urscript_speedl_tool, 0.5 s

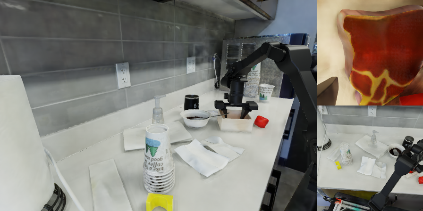R 357 332 757, 0 100 -2, 98 0 -20, 63. Camera 367, -1 31 95, 100 4 0

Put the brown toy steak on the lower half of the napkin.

speedl(in_tool([0.000, 0.000, 0.023, 0.00, 0.02, -0.04]), a=5)
rq_move(83)
